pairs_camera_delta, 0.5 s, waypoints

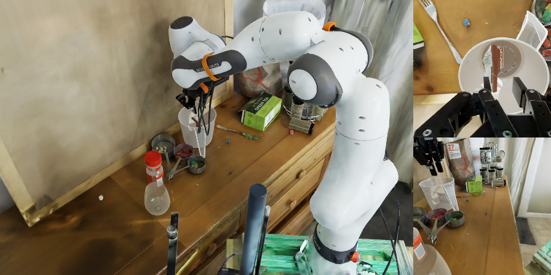R -28 -103 1425, 12 64 76, -80 51 -31, 34. Camera 1091, 0 -71 -71

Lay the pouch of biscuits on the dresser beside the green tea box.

position x=-5 y=+3 z=+7 rotation rx=-0.2 ry=-0.5 rz=-0.5 grip=-1
